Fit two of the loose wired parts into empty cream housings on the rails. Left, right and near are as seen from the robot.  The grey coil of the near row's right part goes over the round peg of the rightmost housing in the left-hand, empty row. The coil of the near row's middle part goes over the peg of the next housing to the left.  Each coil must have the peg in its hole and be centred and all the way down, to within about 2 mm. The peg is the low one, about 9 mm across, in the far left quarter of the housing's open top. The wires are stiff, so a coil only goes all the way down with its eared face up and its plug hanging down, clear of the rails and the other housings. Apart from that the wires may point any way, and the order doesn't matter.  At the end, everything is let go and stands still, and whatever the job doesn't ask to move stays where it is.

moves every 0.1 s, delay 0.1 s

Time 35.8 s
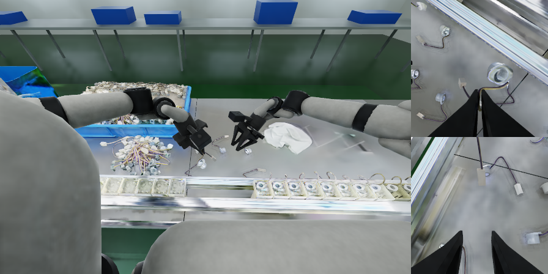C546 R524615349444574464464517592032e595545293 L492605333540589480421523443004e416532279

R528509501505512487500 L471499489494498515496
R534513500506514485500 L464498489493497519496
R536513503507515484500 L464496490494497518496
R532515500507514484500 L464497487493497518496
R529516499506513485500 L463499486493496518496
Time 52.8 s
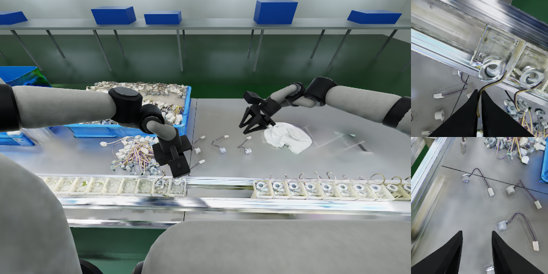C546 R528600356432570481473500596032e602541287 L474610320508599487408503461004e416517269

hold
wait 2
L498502501
L498504500
L498506500500501500497
L498506500
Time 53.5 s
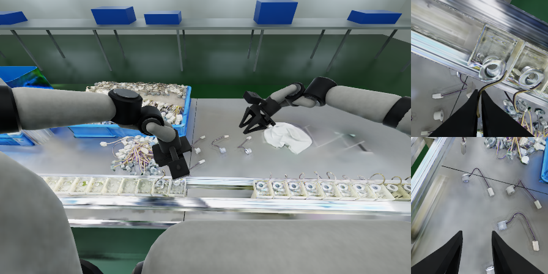C546 R528600356432570481473500596032e602541287 L473611320508599488408503461004e416517269

L498506500
L498507499
L499506499
L500505499
L500504500
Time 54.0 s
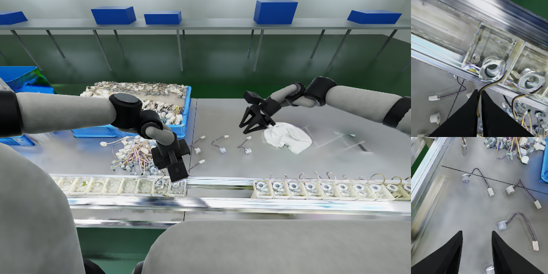C546 R528600356432570481473500596032e602541287 L472613320508599488408503461004e416519270

L500503500
hold
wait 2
L500501500
L500502499
L500502499
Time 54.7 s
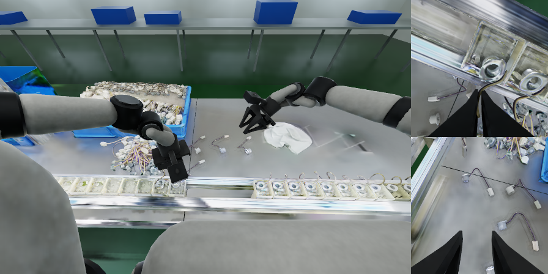C546 R528600356432570481473500596032e602541287 L472614320508599488408503461004e416519270

L500502498
hold
L500501499
L500502499
L500502499
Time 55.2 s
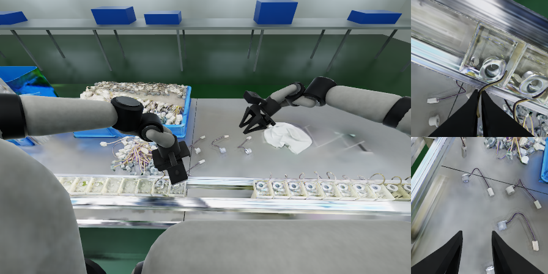C546 R528600356432570481473500596032e602541287 L472615319508599488408503462004e416519270

L500502500
L500502501
L500502500
L500502500
hold
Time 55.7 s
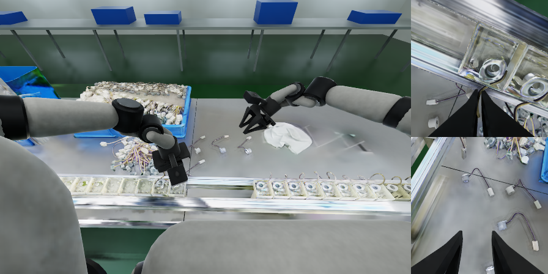C546 R528600356432570481473500596032e602541287 L472616319508599488408503462004e416520270

L500500500
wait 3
L500500500500500500521
L500500500500500500521
L500500499500500500517
L500498501
L500498501
L500498501
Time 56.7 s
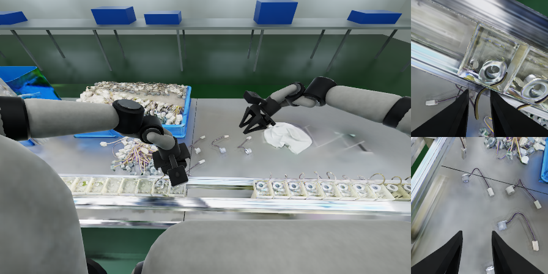C546 R528600356432570481473500596032e602541287 L472617319508599488408503462023e416520270

L500498500
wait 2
L500487501
L499476503
L497464504
L496458505
L496460503
L496464503
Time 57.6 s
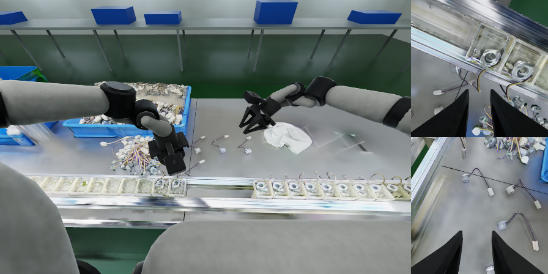C546 R528600356432570481473500596032e602541287 L472604320509599488408503461023e416515267

L497478501
L498491500
L499498498
L500498498
L500499498
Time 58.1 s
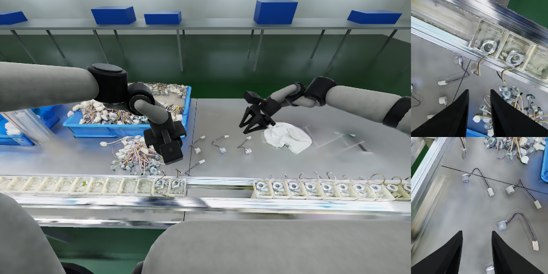C546 R528600356432570481473500596032e602541287 L471597322508599489408503461023e416512264

L499499497
L500499498
hold
hold
hold
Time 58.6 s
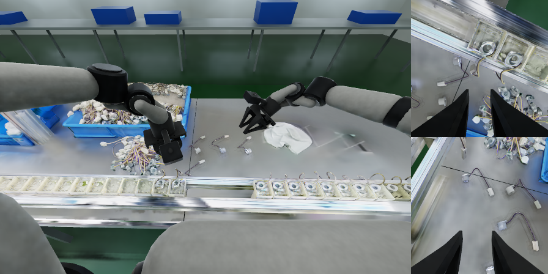C546 R528600356432570481473500596032e602541287 L471597322508599488408503461023e416512264

hold
hold
hold
hold
hold
